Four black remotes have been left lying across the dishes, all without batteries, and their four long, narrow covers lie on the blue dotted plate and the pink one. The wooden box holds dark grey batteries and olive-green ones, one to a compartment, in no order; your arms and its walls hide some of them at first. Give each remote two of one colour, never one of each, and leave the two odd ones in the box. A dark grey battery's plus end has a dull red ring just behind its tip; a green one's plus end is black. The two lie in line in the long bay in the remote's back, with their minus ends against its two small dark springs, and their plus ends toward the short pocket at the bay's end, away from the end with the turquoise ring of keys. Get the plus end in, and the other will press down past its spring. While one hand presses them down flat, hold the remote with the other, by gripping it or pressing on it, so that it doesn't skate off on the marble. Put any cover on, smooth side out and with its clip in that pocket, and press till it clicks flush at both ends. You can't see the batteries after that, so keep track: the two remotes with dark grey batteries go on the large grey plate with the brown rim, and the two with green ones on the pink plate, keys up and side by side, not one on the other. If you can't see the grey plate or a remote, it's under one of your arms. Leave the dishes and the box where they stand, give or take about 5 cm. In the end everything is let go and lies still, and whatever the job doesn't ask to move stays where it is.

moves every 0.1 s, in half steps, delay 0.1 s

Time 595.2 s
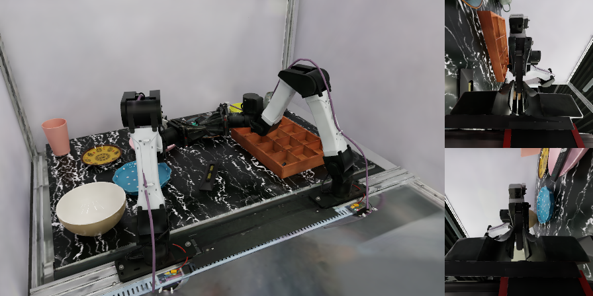C530 R481634522400501493501600501016 L483635516575503566501400503018

L500498500500500500520
hold
hold
L500504500
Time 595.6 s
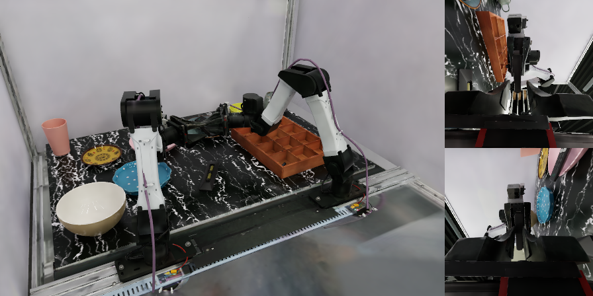C530 R481635522400501493501600501016 L483634516575502566501400502037

L500504500
L480504491
L458504480
L440504471
L429504463
L441514455506506513500
L458520452510514528500
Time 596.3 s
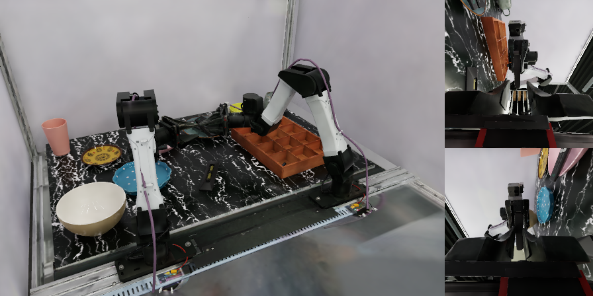C530 R481635522400501493501600501016 L474634514573502568502400502037

R502504493511490501490 L471528449516520541500
R503510485524478504490 L474536449518522547500
R504514479535468505490 L469542453518522550524
R507518474541460506490 L468548457518522550524
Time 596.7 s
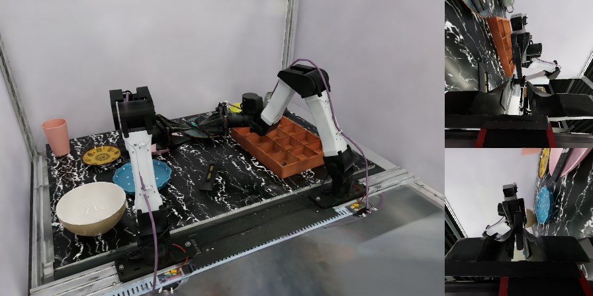C530 R480635521401500488499600509016 L470634508576511564522403491044

R513520471542458504490 L467552452515524550517
R515520467542456504490 L468552448513524548500
R518524468541456503490 L471550441514524546500
R519526469541454503490 L472548437514524546500
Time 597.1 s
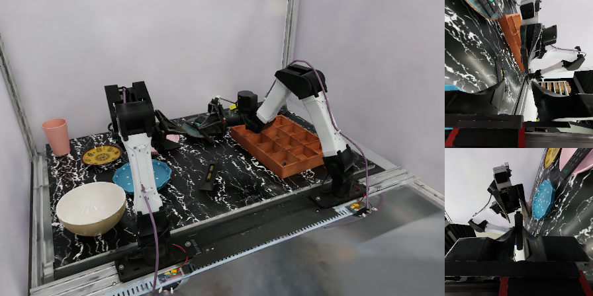C530 R480636517405502467491595531016 L464639504577527558547415478061

R519530469541454503490 L471544439515524547500
R520532471540454501490 L469538443516522549500
R522536470538454500490 L466536445518522550500
R525536467537454498490 L466534445518522550500
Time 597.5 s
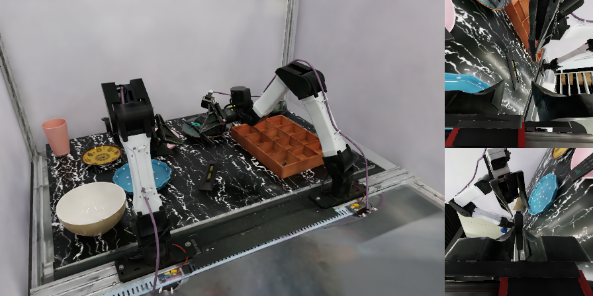C530 R480638515412507454482586548016 L460643499575539554561428467061

R527536460536454499490 L464532449519522549500
R531536452534452498490 L462530451519522549500
R534542447532450498490 L462530453519520549500
R537546444530450496490 L461530455518520547500
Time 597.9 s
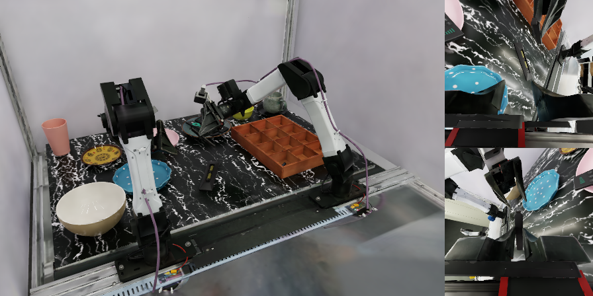C530 R479640514420518442471572563016 L455647494568551552573449454061

R542542440530448496490 L462532453518520547500
R545534438533446496490 L464542447514520546500
R546528439536446497490 L466548442511520545500
R547526441536446497490 L467548444511520545500
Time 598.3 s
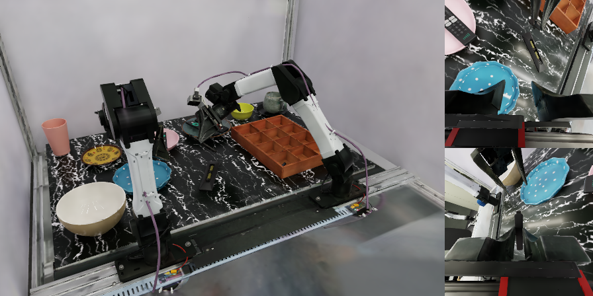C530 R480645511433530432457558569016 L450649490559561554578475443061

R550524441533450494490 L466544448511520545500
R551524446529454492490 L464544449512520547500
R546520452529458492490 L473536463508514532500
R538518461530458496490 L481530474504510520500
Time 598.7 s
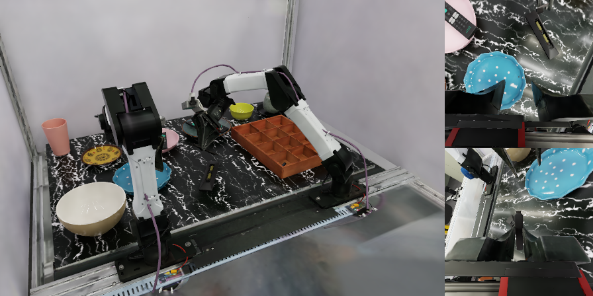C530 R482649505449545427439541568016 L446652484548569554576497435061

R535518464530460496490 L490524485501506507500
R533518465532460495490 L496522488
R530518468532460495490 L499522486
R529516469532462495490 L500522484
